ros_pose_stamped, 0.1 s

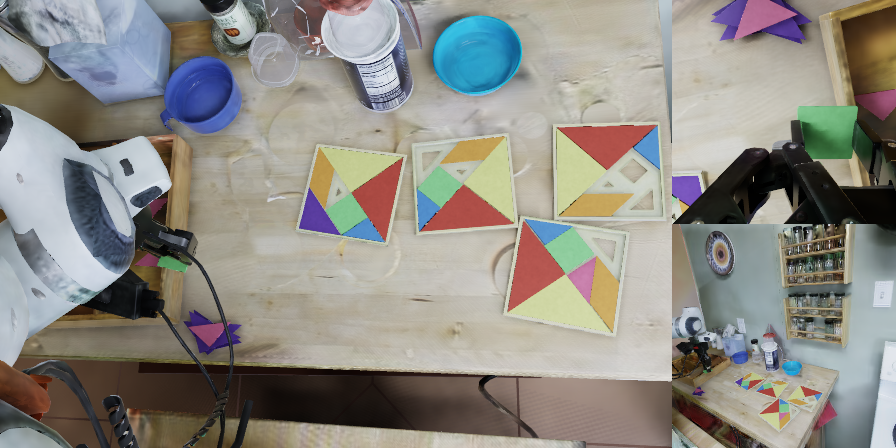R 343 207 79, -2 -3 -100, 21 98 -3, 41. Camera 144 -205 856, 28 24 -93, 7 -97 -23
pose: {position: {x: 0.3427, y: 0.2073, z: 0.0786}, orientation: {x: -0.105, y: -0.994, z: 0.014, w: 0.008}}
gripper: {position: 0.0410}

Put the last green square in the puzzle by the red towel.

pose: {position: {x: 0.3516, y: 0.1709, z: 0.0845}, orientation: {x: -0.123, y: -0.992, z: 0.002, w: 0.001}}
gripper: {position: 0.0309}
